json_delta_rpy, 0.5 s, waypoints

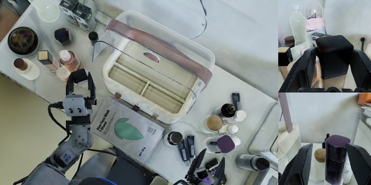R 246 -146 181, 99 11 2, 11 -99 0, 45. L 239 253 163, 81 58 4, 58 -81 0, 42. Camera 164 17 863, 17 11 -98, 54 -84 0

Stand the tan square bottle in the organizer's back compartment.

{"right": {"position": {"x": 9.4, "y": -97.0, "z": -72.5}, "rotation": {"roll": -1.5, "pitch": 8.5, "yaw": -26.6}, "grip": 0.66}, "left": {"position": {"x": -24.3, "y": -17.4, "z": 85.0}, "rotation": {"roll": 8.1, "pitch": -12.2, "yaw": -30.8}, "grip": 0.34}}
